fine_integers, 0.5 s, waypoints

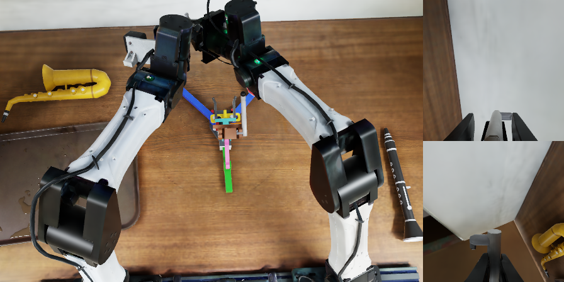R 559 67 247, 66 68 -32, -42 -2 -91, 9. L 536 97 257, 90 2 -44, 44 3 90, 28. Camera 27 35 890, 36 -1 -93, -4 -100 0
55947,6662,24715,-16411,9680,-3306,932,53625,9733,25675,15071,15626,9577,2829

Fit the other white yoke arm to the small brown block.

55944,6659,24707,-16406,9689,-3298,0,53672,9551,25632,15129,15521,9536,0
